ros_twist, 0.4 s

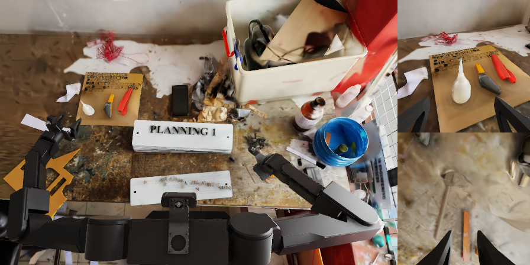R 293 -320 48, 13 11 -99, 67 -75 0, 28. L 489 496 123, 90 -35 -25, -36 -93 0, 75. Camera -7 -44 1234, 37 -1 -93, 1 -100 1

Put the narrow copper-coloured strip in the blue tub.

right_twist: {linear: {x: 0.003, y: 0.007, z: -0.056}, angular: {x: 0.00, y: 0.00, z: 0.00}}
right_gripper: {position: 0.027}
left_twist: {linear: {x: 0.000, y: 0.000, z: 0.000}, angular: {x: 0.00, y: 0.00, z: 0.00}}
left_gripper: {position: 0.075}
